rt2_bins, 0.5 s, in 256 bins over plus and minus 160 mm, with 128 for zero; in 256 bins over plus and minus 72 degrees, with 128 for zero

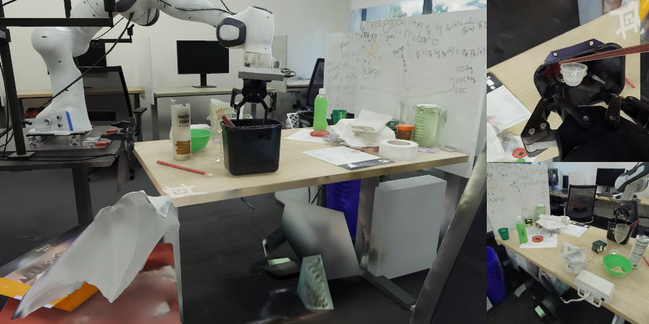R 654 -352 164, -8 5 -100, -99 11 9, 84. Camera 451 -1581 382, 14 95 -27, 99 -14 0

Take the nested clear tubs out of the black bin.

0 127 128 113 128 128 128 20
